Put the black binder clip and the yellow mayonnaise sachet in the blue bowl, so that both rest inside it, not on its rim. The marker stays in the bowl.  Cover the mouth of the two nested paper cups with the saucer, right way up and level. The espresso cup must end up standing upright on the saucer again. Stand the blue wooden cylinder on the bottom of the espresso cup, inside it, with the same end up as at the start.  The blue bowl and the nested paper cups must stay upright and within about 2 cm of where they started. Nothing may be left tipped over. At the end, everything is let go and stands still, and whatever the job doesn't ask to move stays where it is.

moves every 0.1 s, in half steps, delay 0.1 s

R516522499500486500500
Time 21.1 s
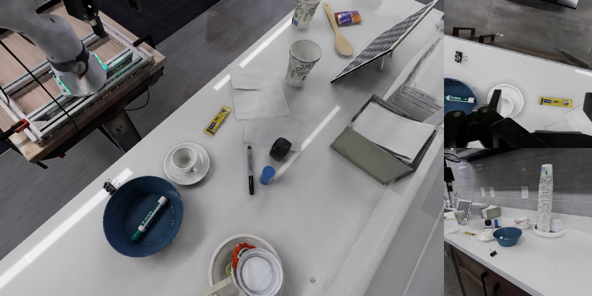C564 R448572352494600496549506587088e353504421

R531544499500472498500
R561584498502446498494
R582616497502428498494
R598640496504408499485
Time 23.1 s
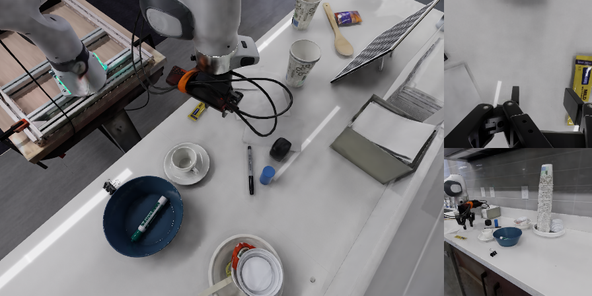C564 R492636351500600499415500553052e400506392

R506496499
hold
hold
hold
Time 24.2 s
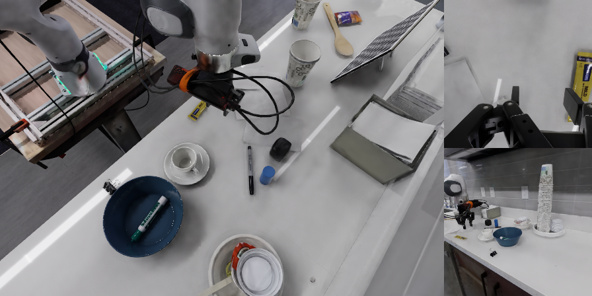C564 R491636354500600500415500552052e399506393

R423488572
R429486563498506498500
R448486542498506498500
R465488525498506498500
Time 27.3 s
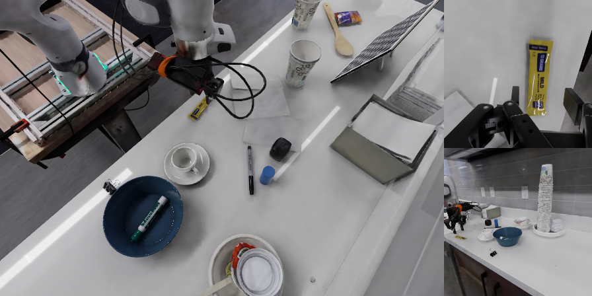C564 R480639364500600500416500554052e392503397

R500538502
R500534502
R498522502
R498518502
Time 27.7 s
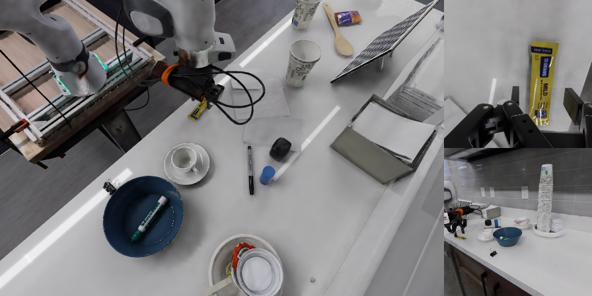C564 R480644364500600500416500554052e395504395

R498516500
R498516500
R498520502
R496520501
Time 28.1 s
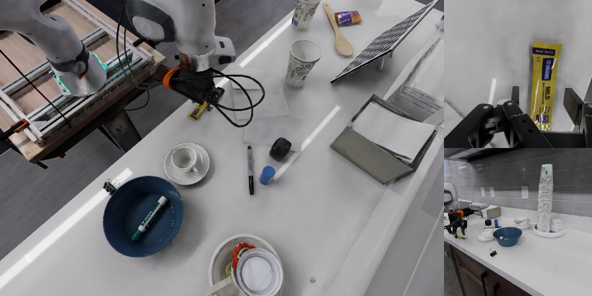C564 R481647364500600500416500554052e397505394

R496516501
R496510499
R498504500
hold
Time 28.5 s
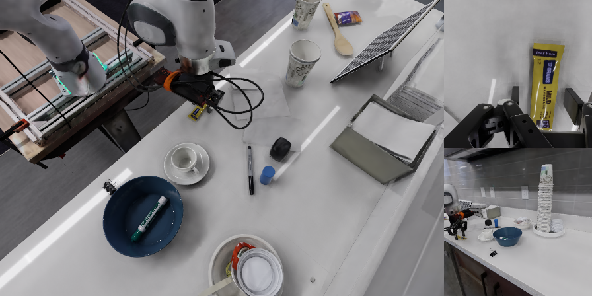C564 R480649364500600500416500554052e399506394

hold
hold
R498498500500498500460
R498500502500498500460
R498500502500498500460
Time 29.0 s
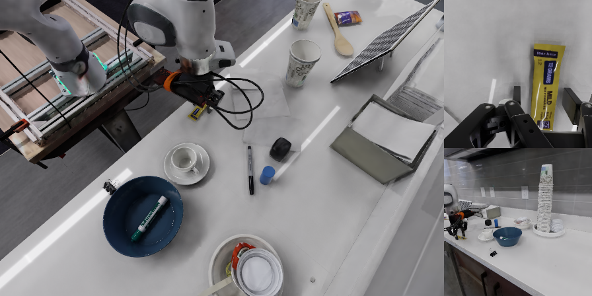C564 R481649364501600500416501554040e399506394

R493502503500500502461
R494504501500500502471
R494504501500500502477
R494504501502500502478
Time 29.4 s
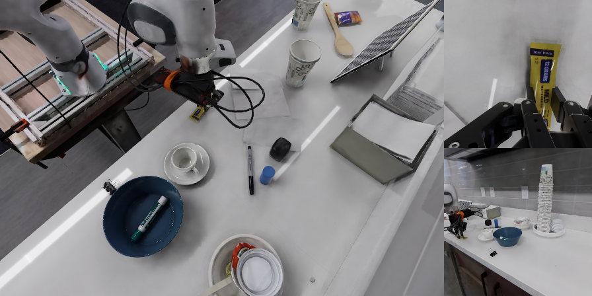C564 R481648364501600500415501553022e398505394

R494504501502500502478
R494504501
R494504501
R494504501
R494504501
R494486501
R494468501
R494448501
R495428503
R497414504
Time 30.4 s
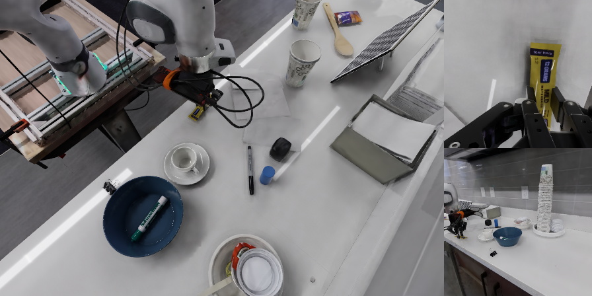C564 R480646363500600500415500553022e396505395

R499410504
R501430504
R501452504
R501470504
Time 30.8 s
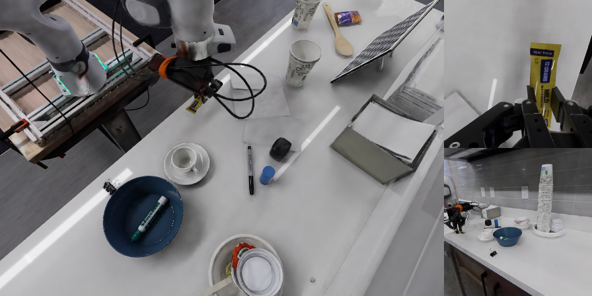C564 R480637363500600499415501553022e391503397

R501482504
R501484504
R504484503
R506486503
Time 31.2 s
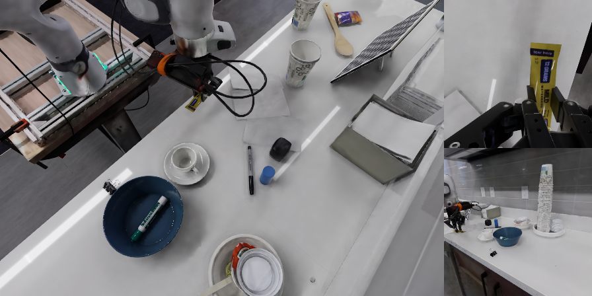C564 R480636363499600499415500553022e389503398

R504490503
R501496504
hold
hold
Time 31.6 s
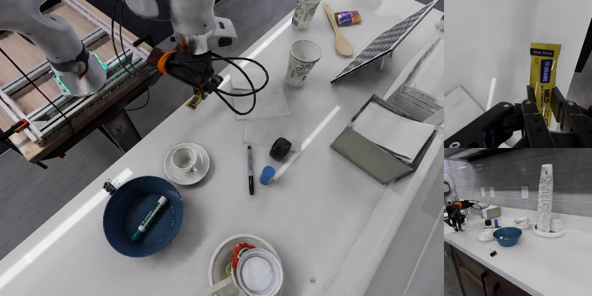C564 R480634364500600500415500553022e389502398

hold
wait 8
R497478493
R496452485
R485430443
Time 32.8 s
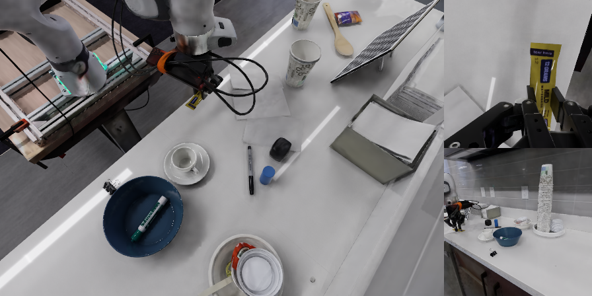C564 R480634364499600500415499553022e388502398

R476414401
R464422360
R456438337
R454458326
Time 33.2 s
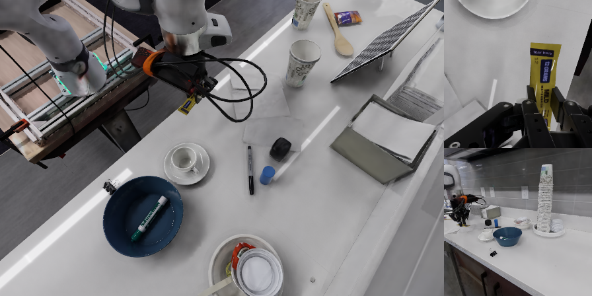C564 R476624350500600501415500553022e383501398

R454472324
R458480325
R463486321
R467490320
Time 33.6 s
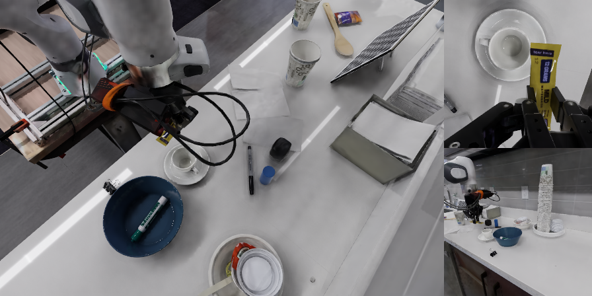C564 R467618325502600500415501553022e383502394

R468492316499500504490
R469510319
R469526319
R476572338
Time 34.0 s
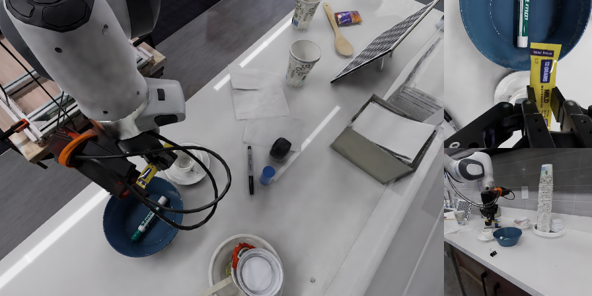C564 R459616299502600500416502554022e389505385

R483612359
R496630400
R506632428
R514602454
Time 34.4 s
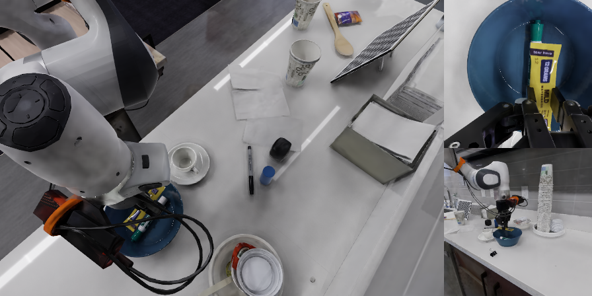C564 R454633281500600502416499554022e398512373

R517570468
R516538476
R515520480
R513508482494502497526
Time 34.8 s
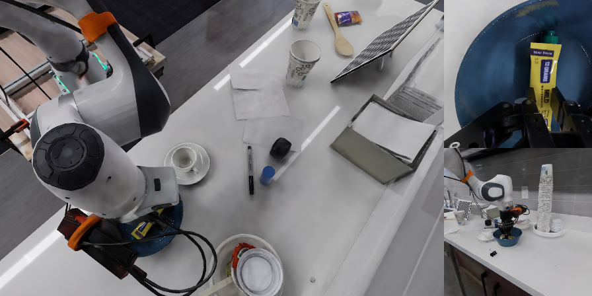C564 R454642280499600502416498553022e403516368

R511504482496502497526
R511504484496502497526
R509504483496500499517
R509504483496500499508
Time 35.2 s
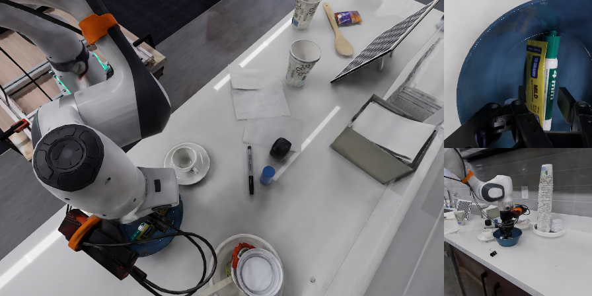C564 R455642280500600502416499554048e403516367

R509504483
R509504485
R506506489
R503504494
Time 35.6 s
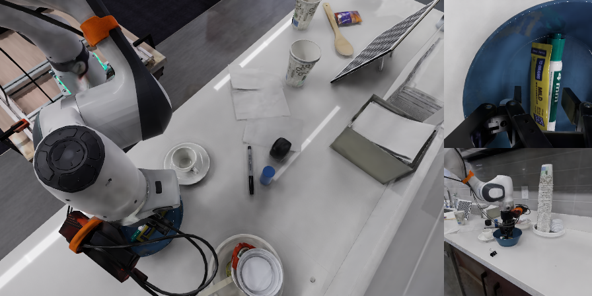C564 R456643278500600500416500554048e404517367

hold
hold
hold
hold
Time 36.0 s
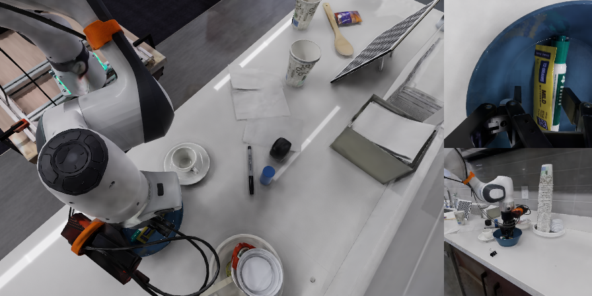C564 R456643277500600500416500554048e403517366

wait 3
R500470502507508495500
R500444502516516490500
R479406515530532479500
R457376527540542468500
R411390550545550459500
R373414570546552453500
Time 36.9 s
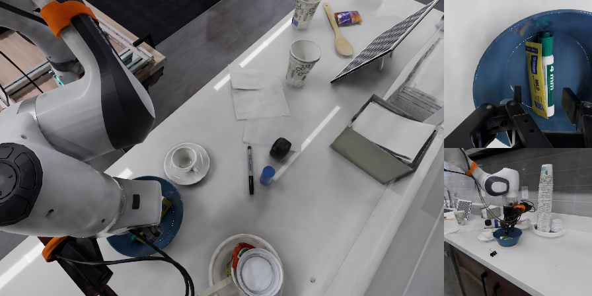C564 R453633278512599512426500567048e399515367

R347452590540548452500
R335480602534544453500
R353516603524530465500
R376540599514518478500
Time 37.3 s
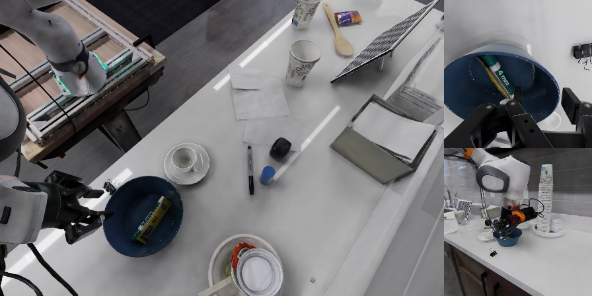C564 R430626284538589524446500584048e385509371

R428548577508506487500
R472550556503502492500
R499534532
R505518519
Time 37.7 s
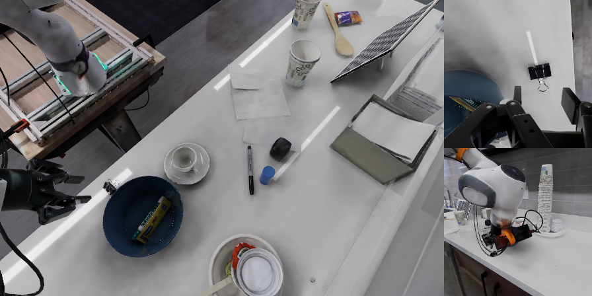C564 R417632294545585527451499587048e380507374

R506508511
R507504509
R507504509
R507504509
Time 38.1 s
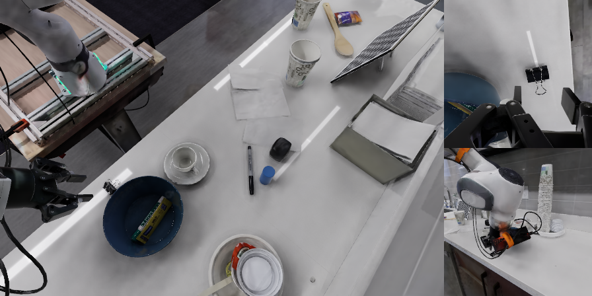C564 R417634295546585527451499587048e380507374

R505504509
R503502507
R499498504
R498496502
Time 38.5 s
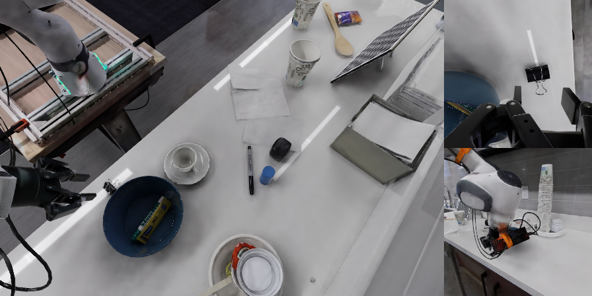C564 R418635296546585526450500587048e380507374

R496494501
R498494502
R500496502
hold
